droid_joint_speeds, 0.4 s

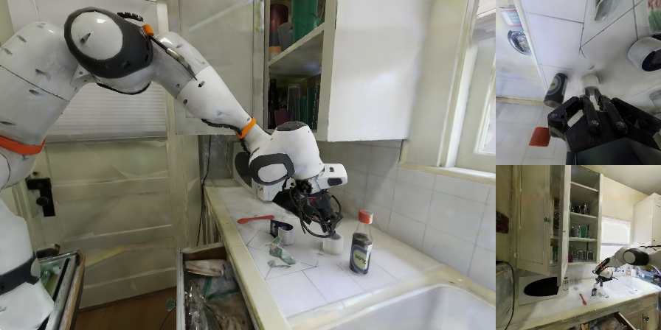R joints -12 36 -7 -101 29 163 -34, 721 -259 82, 45 -7 -89, 17 99 0, 21. Camera 209 -572 390, 56 80 -20, 82 -57 0

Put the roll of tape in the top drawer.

[0.42, 0.03, -0.35, -0.13, 0.03, 0.28, 0.58, 0.11]
